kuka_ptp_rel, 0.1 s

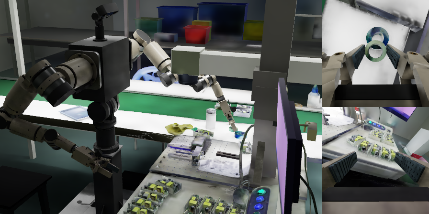R joints 47 -94 80 117 -56 -11 -151, 286 -453 77, 93 -1 -38, 10 -95 29, 76. L joints -140 -106 138 -43 -3 78 -66, 634 278 34, 40 16 -90, 34 -94 -1, 46. Camera 898 -1615 833, -32 88 -34, 94 34 0

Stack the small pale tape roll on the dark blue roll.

L: PTP_REL {A1 -0.98, A2 0.36, A3 -1.73, A4 1.99, A5 -0.66, A6 -3.17, A7 4.71}
L: GRIP(0.4)
